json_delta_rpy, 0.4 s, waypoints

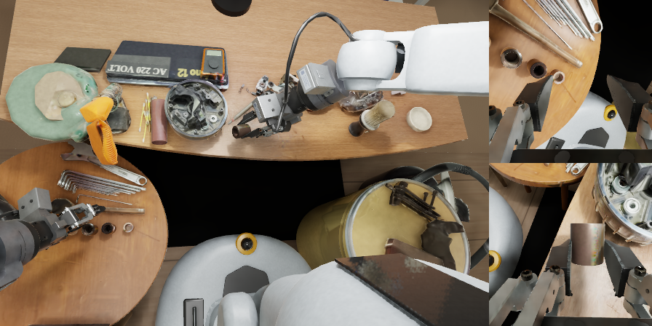R 390 62 79, -12 57 -82, 96 29 6, 30. L 213 390 7, 29 -33 -90, 47 -77 43, 54. Camera 149 201 705, 25 -21 -95, -5 -98 20

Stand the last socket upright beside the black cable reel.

{"right": {"position": {"x": 4.2, "y": 25.5, "z": 19.3}, "rotation": {"roll": 12.2, "pitch": 1.3, "yaw": 1.4}, "grip": 0.18}, "left": {"position": {"x": 16.4, "y": -62.2, "z": 50.1}, "rotation": {"roll": -5.9, "pitch": -7.9, "yaw": -2.9}, "grip": 0.56}}
